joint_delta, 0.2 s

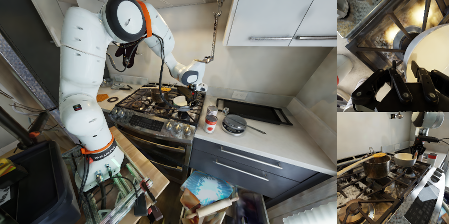R joints -5 25 -5 -112 12 139 1, 612 -94 98, 2 8 -100, 34 94 9, 40. Camera -13 -456 570, 58 56 -59, 68 -73 -2

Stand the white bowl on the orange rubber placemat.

R494491508484519515484460
